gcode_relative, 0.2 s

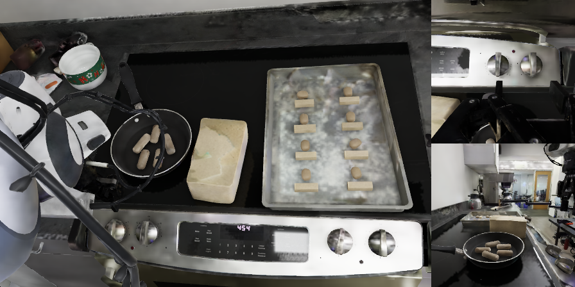R 346 195 159, 0 0 -100, -1 100 0, 60. Camera -4 -208 872, 56 22 -80, 14 -98 -17

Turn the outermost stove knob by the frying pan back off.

G91 G1 X0.6 Y-0.3 Z0.3
